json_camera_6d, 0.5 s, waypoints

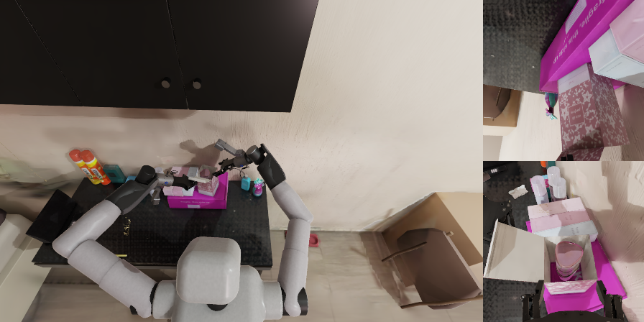R -124 41 1094, -72 28 64, 34 -66 67, 70. L -237 114 1070, 68 15 72, -46 -67 58, 0. Camera 1167, 3 -66 -75
{"right": {"position": [-0.124, 0.041, 1.094], "rotation": [-0.606, -0.695, -0.387, 0.335, -0.664, 0.668], "gripper": 0.070}, "left": {"position": [-0.237, 0.114, 1.070], "rotation": [-0.569, 0.726, 0.385, -0.462, -0.670, 0.581], "gripper": 0.000}}

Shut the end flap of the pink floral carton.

{"right": {"position": [-0.061, 0.038, 1.065], "rotation": [-0.603, -0.695, -0.391, 0.337, -0.666, 0.665], "gripper": 0.070}, "left": {"position": [-0.222, 0.050, 1.072], "rotation": [-0.570, 0.723, 0.391, -0.462, -0.675, 0.575], "gripper": 0.000}}
